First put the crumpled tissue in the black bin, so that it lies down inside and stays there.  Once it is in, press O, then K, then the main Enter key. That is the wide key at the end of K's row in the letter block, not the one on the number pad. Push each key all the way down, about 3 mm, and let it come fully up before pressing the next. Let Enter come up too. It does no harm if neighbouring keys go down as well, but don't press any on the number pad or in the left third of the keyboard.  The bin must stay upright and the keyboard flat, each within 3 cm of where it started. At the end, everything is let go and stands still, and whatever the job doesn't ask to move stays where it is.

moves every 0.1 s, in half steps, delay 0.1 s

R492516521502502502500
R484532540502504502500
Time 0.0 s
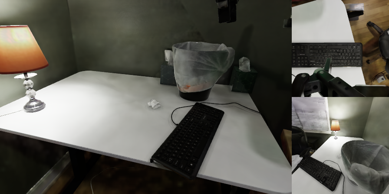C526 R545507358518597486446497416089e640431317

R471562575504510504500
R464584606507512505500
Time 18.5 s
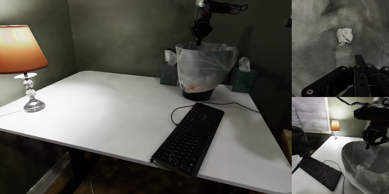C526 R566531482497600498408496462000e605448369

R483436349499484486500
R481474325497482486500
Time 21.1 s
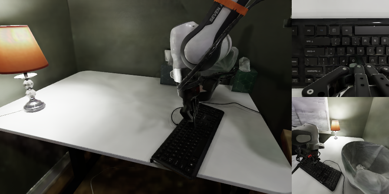C526 R543594386518597486446498416000e594442349

R501502508506496501500
R501502508506496501500
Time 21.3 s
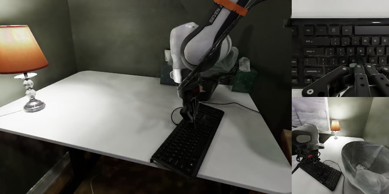C526 R542594386518597486446498416000e594442349

R501504508506496501500
R503504506506496499500
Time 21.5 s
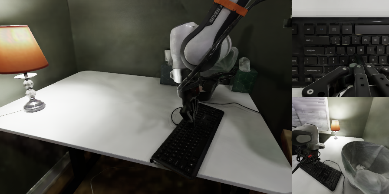C526 R542594387518598487447499415000e594442349

R504504502
R506504499
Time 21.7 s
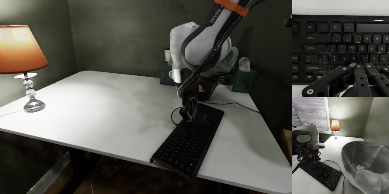C526 R542594387518598488448499415000e594442349

R506502499
R506502499
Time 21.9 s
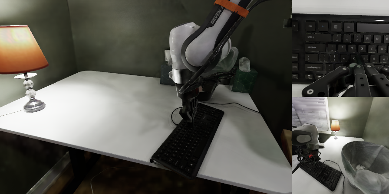C526 R542595387518598489448500414000e594442349

R506500499
hold
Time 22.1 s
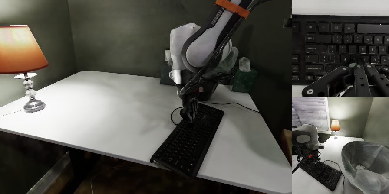C526 R542595387518598489448500415000e594442349

hold
hold
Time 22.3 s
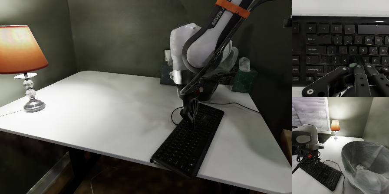C526 R543595387518598489447500415000e594442349

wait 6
R500504500
R500512500
R500518500
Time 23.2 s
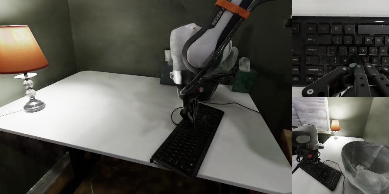C526 R543595387518598489447500415000e594442349

R500522500
R500524500
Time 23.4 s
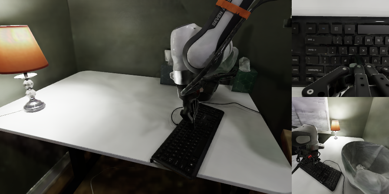C526 R543596387518598489447500415000e593442349

R498526500
R498524502
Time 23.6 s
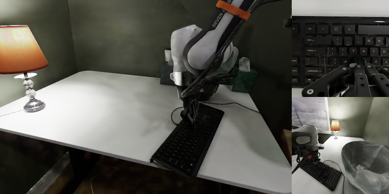C526 R543597387518598489447500415000e593442349

R498524502
R498522502
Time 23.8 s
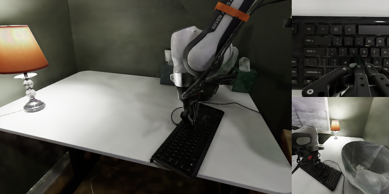C526 R543598387518598489447500415000e592443350

R496522502
R496518502
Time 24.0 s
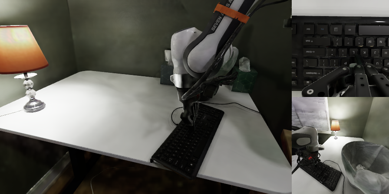C526 R543598387518598489447500415000e592443350

R496516502
R496514504
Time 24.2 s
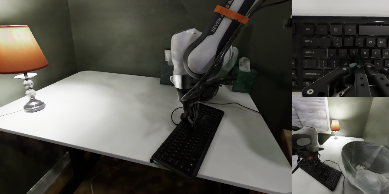C526 R543599387518598489447500415000e592443350

R496512504
R496512504
R496512504
R496512504
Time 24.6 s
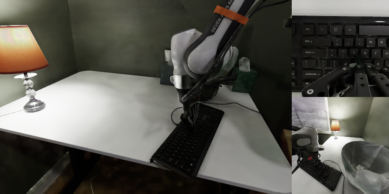C526 R543599386518598489447500415000e592444350

R496510504
R496508504
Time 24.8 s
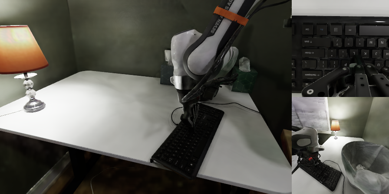C526 R543599386518598489447500415000e591444350

R496508504
R496508504
R496508504
R494508505
R496508504
R496508504
R494508505
R494508505
R496486504
R496464504
R503456490
R513450473
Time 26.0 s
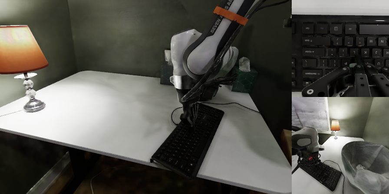C526 R542598387517598490447500415000e592443350

R525456451
R538464436
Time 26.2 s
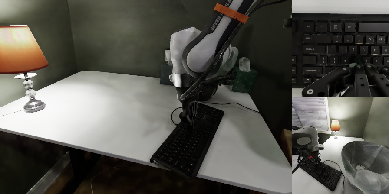C526 R542597386517598490447501415000e593443349

R535478444
R528490461
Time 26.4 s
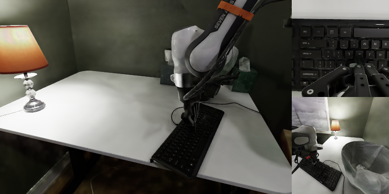C526 R545597382519598489447501415000e594441347

R516496480
R509502491
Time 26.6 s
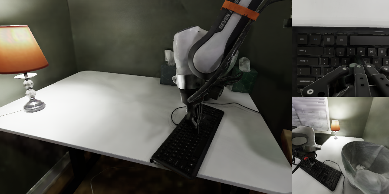C526 R545597381519598489448501415000e594441347

R504506496
R504510498
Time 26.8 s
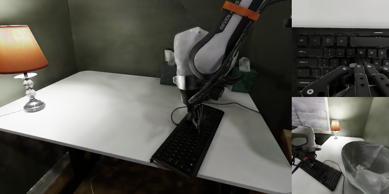C526 R545597381519598489448501415000e594441347

R504510498
R502508500
